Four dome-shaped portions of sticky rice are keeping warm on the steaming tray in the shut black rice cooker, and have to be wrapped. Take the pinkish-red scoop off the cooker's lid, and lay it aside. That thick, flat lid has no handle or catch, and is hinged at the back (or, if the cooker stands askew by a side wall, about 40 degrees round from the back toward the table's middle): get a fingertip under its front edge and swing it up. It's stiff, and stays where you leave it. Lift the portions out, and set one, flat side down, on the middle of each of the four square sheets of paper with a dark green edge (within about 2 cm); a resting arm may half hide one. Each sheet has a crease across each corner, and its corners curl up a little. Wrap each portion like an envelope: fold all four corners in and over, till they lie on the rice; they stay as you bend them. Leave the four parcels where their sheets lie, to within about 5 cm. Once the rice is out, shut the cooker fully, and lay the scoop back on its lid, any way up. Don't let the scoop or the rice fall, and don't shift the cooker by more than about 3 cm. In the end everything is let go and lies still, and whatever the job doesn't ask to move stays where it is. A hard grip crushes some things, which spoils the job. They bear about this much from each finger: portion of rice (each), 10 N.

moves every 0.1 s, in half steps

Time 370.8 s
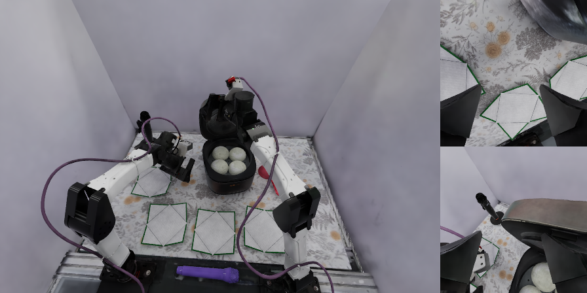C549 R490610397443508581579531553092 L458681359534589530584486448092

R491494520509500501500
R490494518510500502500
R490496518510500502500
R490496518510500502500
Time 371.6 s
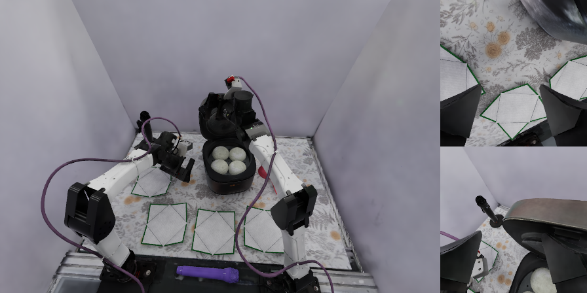C549 R489609399442505582579530554092 L458681359534589530584486448092

R499496502
hold
hold
R503496461502498497500
R509496421502498494500
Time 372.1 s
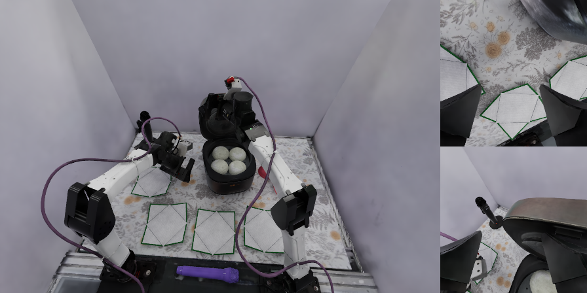C549 R489612399442505582579529554092 L458681359534589530584486448092

R543568389474488467500
R575608364451480444500
R592626371441474430500
R600668384428472421500
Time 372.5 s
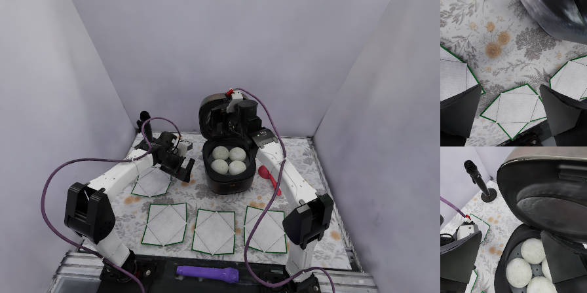C549 R495622388441523577581520555092 L458681359534589530584486448092

R608690393421476414500
R610682391422478412500
R602668395429478417500
R601652400434478420500
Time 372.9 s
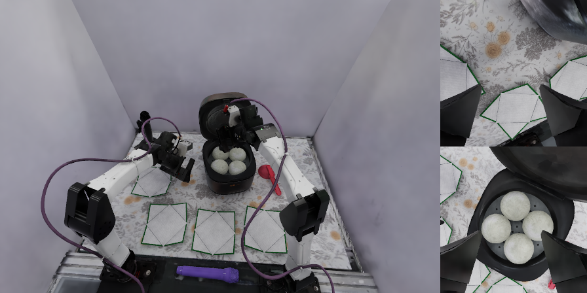C549 R508645381452563561580505559092 L458681359534589530584486448092

R583634416447484436500
R567616435457488450500
R544574450476494471500
R527538465489498488500
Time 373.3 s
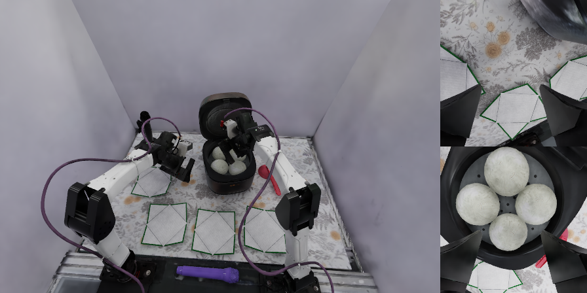C549 R516662376465581547576495565092 L458681359534589530584486448092

R516534463487500494500
R508522460484500499500
R508504460488500499500
R510496458488500499500
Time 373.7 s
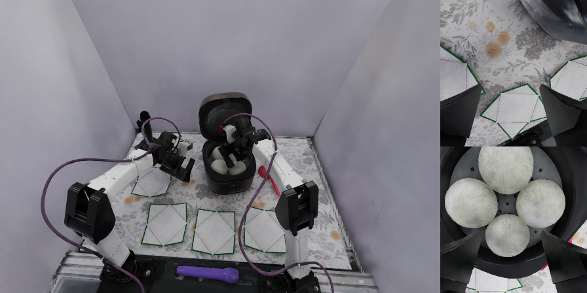C549 R516670375467584544575495566092 L458681359534589530584486448092

R511494459487500498500
R511484459488500499500
R511482459488500499500
R510482461488500499500
